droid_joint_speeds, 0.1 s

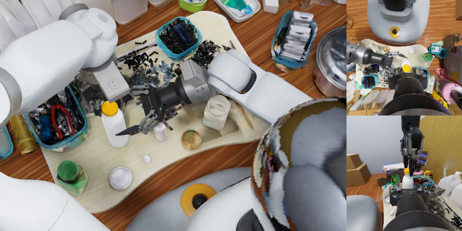R joints -53 68 -1 97 8 -20 -53, 425 113 142, 16 91 -38, 99 -17 0, 75. L joints 115 69 -64 -103 -15 -25 46, 429 115 206, -1 0 -100, -12 99 0, 56. Camera -34 177 1230, 35 -16 -92, -43 -90 0

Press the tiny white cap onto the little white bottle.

[-0.08, -0.21, 0.17, 0.21, 0.15, -0.04, -0.12, 0.26, -0.23, -0.05, -0.03, -0.18, -0.23, 0.05, 0.14, 0.45]
